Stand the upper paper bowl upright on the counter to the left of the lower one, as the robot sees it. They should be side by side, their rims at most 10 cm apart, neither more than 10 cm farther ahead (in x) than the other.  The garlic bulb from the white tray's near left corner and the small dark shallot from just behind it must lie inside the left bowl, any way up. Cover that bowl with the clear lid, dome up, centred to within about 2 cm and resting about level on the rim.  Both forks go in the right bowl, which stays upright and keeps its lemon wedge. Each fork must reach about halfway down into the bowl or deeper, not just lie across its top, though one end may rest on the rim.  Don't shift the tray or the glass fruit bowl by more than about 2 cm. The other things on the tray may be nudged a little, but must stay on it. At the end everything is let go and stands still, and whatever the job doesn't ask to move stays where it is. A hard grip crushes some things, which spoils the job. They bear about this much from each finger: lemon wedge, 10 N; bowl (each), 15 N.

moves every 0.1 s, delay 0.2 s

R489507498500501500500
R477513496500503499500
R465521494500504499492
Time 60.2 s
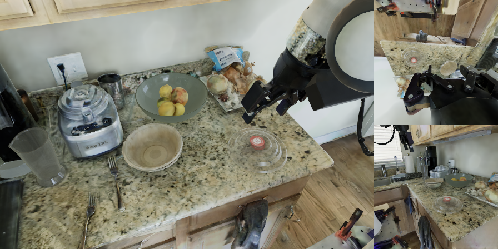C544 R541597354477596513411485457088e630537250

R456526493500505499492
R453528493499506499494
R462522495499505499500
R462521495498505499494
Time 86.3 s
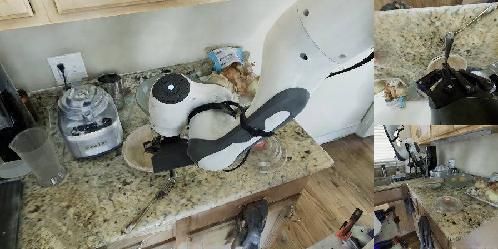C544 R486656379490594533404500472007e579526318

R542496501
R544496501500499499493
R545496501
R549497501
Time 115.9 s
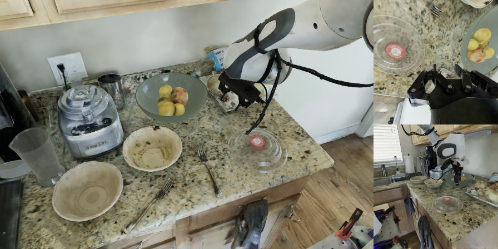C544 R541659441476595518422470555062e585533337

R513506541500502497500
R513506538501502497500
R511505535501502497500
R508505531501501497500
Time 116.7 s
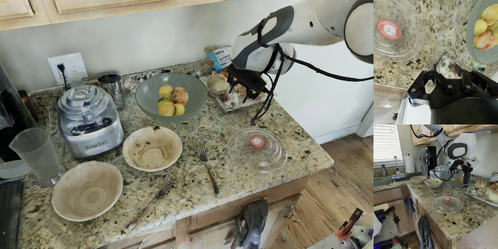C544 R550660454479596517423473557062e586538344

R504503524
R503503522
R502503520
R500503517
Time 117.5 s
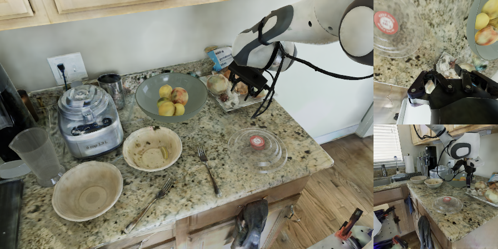C544 R553661457480596517423474558062e586540346

R498502510
R498501506
R498500502
R498498499
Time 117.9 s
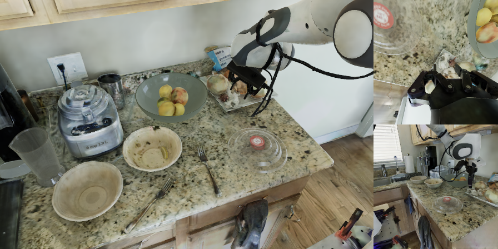C544 R553662461481597518422475558062e585541348

R499498498
R499498497
R500498497
R500498497
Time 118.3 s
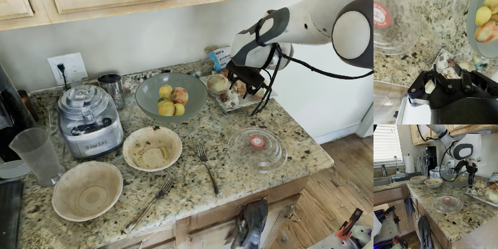C544 R552662461481597518423474558062e585542349

R501498497
R501498497
R501498497
R501498497
R501499497
R501499497
R501500497
R501500498
hold
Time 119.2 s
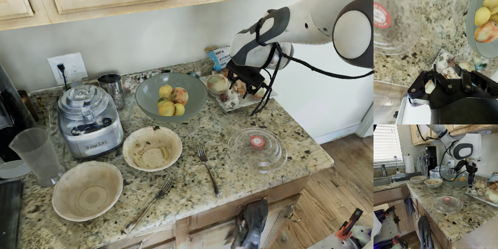C544 R552661461481597518423474558062e585542349

hold
hold
hold
hold
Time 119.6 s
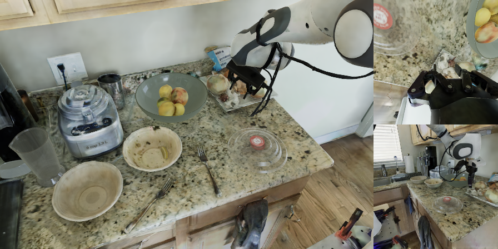C544 R552661461481597517423474558062e585542349

R497513505
R494524509
R494526511
R493530515
R492529520
R492527522503501500500
R492525522503501500500
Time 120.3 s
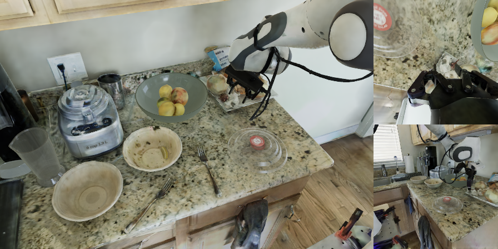C544 R551667460482597515422476558062e585544350

R493520521503501500500
R493517519503501500500
R493515518503501501500
R493515517503501501500
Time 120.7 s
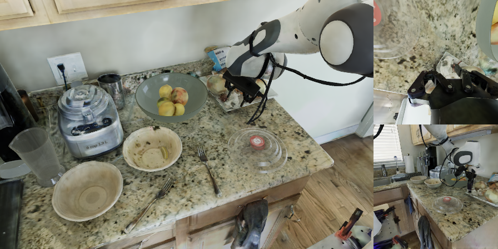C544 R551672461482597515422477558062e583547354

R493516516503501501500
R493516516
R494514515
R494511515
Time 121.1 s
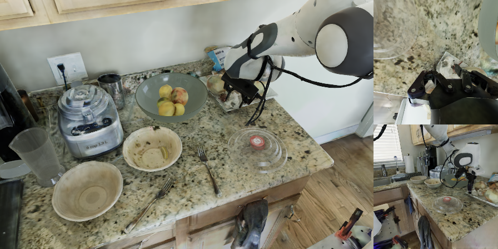C544 R550675462483597516422477558062e583549355

R495508514
R495507514
R496507513
R496507513
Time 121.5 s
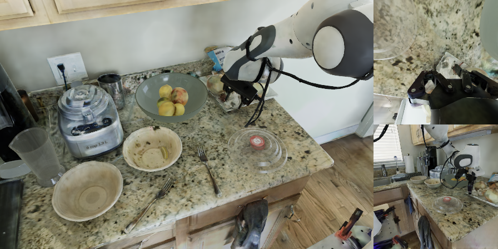C544 R549676463483597516422477558062e582551356

R496507511
R496505508501501501460
R497503505501500501460
R499500502500500500460
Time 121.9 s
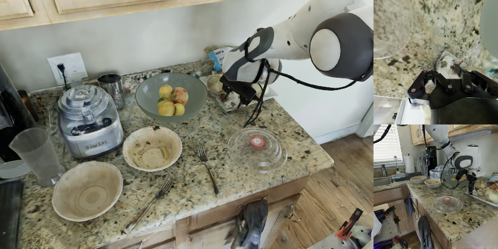C544 R549678465482597518422475558060e582552357

R500501499500500500460
R501500498500500500460
R501500498500500500460
R501500498500500500460
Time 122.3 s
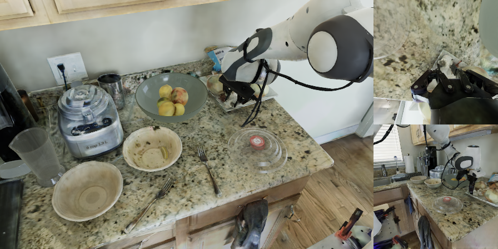C544 R548678467482597518423474558042e582553358

R501500498
R501500498
R501500498
R501500498
R501500498
R501500498
R501500498
R501500498
R501500498
R501500498
R501500498
R500500498
R500500498
R500500498
R500500498
R503488495
R505476493
R507463483
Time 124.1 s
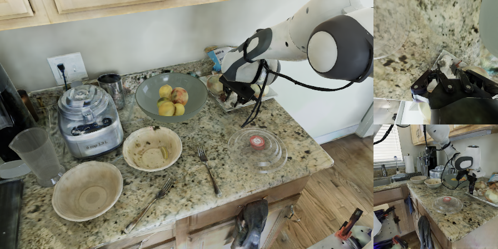C544 R548678467481596519423474558042e582553357

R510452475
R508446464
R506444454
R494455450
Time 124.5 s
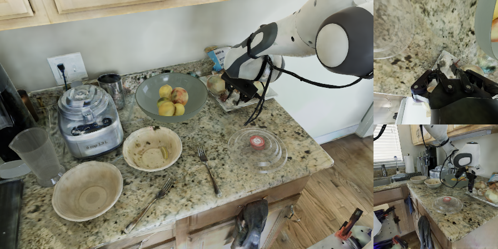C544 R550672463481596519423473558042e583547353

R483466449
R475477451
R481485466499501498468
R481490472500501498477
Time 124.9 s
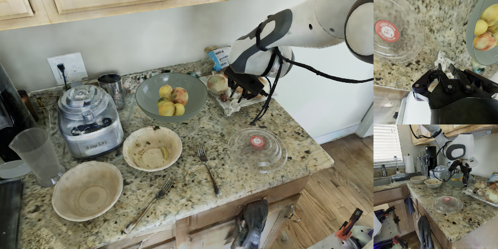C544 R548661450480596519423473557028e585537343

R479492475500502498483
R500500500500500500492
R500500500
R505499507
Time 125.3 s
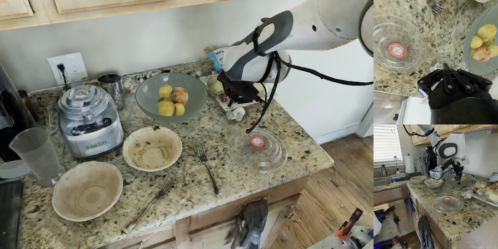C544 R541660440480597516422474557000e585533337

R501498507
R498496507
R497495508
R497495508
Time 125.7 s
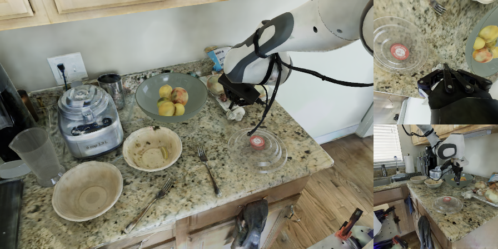C544 R543661438480597516422475557000e585533336

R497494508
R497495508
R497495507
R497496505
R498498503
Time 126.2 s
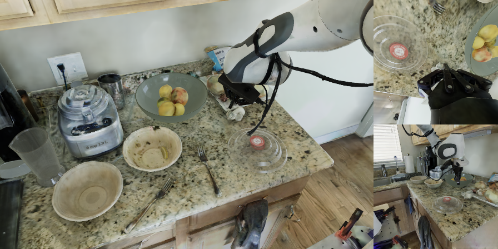C544 R542660439480597517422474557000e585533336

hold
hold
R500502499
R500502499
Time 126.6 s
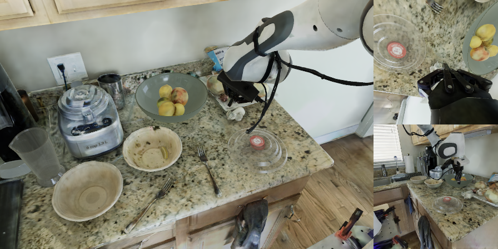C544 R542659441480596518422473556000e585533336

R507503504498506500519
R513504508497513499519
R519505513497519499535
R522505515496521499527
R517504511497516498518
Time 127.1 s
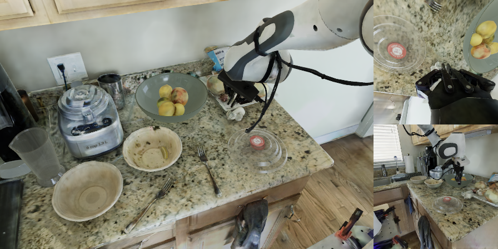C544 R543659442480596518426473561016e585533337

R515504511497515498529
R513503509498514497521
R512503509498514497519
R510502506498510497511
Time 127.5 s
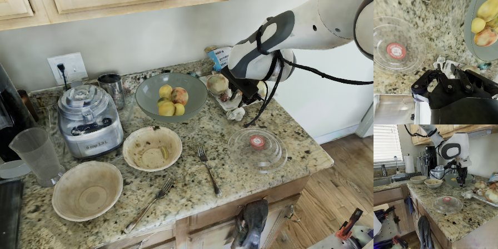C544 R549660446482597519437474573043e585534339

R509502506498509497521
R509502505498508497519
R510502506498509497519
R510502506498509497512
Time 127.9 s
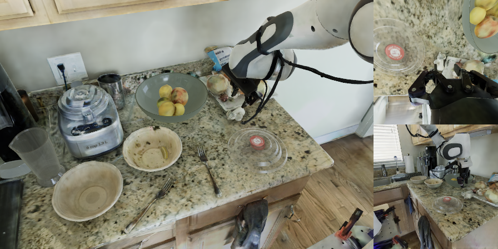C544 R551661448484597519445475580061e584535340

R510502506498509496500
R508501504498507496500
R505501503499505497500
R504501501499503497500
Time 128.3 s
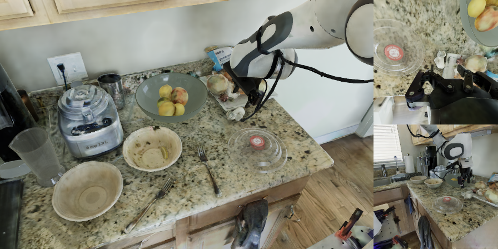C544 R553661449486597519451476584076e584536340

R503500500499502497500
R503500500499502497500
R503500500499502497500
R502500500499502497500
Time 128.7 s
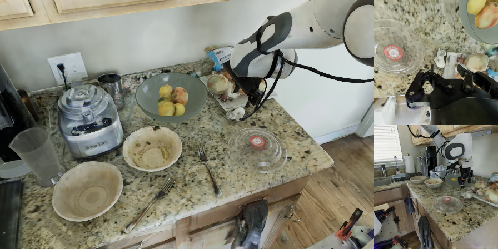C544 R554661450486597519453477585076e583536341

hold
hold
hold
hold
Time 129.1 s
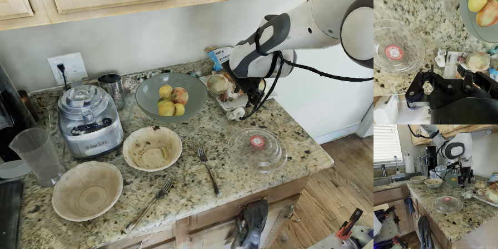C544 R554661450489598518454479586076e582536340

hold
hold
hold
hold
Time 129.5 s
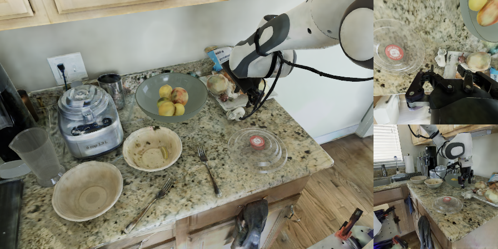C544 R555662450490598518454479586076e582537341

R500511501497495498500
R501522503493492495500
R502532505490488493494
R503539509488486492494
R504540511489486492494
R504538513490486493500
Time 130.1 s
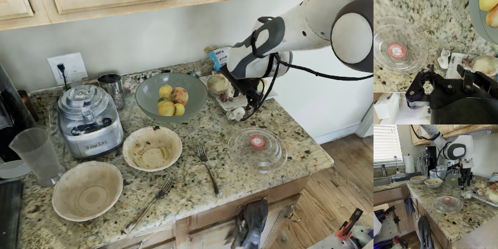C544 R555667449494599510448488584072e580540344

R503532511493490496500
R501526509496493499500
R502519505499495500500
R502514499499496501500
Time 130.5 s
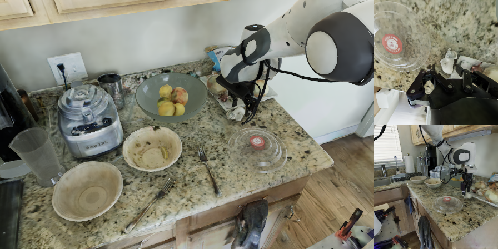C544 R556677450502600501439500579068e577548351

R504511493499497502500
R505510491500497502500
R505507489500498502500
R505506487500498502500
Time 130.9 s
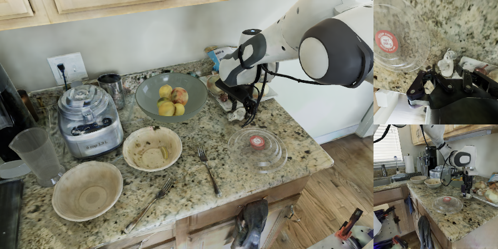C544 R556681451503600500438502578068e576551353

R506506485500498502500
R507506482500498502500
R508506481501498502500
R507502482501498503500
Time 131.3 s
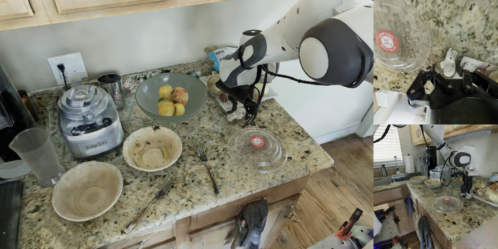C544 R557682450503600499438503578068e576550353

R505499485502497503500
R503496488502497503500
R502496491502498503500
R501496493502498503500
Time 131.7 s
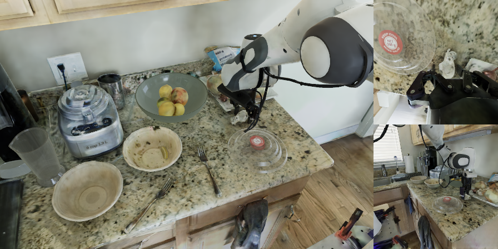C544 R559684447503600498438503578068e576550353

R500496494502498503500
R500496494502498503500
R500496494501498503500
R499497495
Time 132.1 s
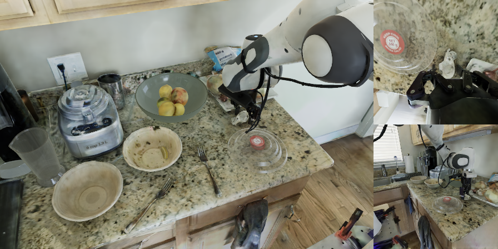C544 R559683446503600499438503578068e576549352

R497498497
R497500499
R497501500
R498502501
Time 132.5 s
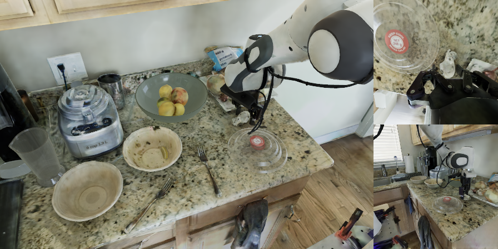C544 R560682445501600500436501577068e578547351

R499502502
R500502502
R500502502
R500502502
